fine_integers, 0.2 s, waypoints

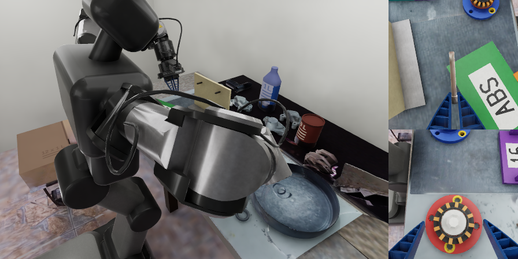R 237 -257 54, 0 57 -82, 100 0 0, 80. L 330 208 126, -1 -52 -85, -100 6 -2, 7. Camera -111 -650 659, 42 67 -62, 84 -54 0
23745,-25652,5366,-18764,-18694,-5956,7992,32982,20760,12631,18485,-19809,5432,748

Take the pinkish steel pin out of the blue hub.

23698,-25727,5324,-18745,-18708,-5938,7952,35835,22345,8487,19929,-20137,3998,0
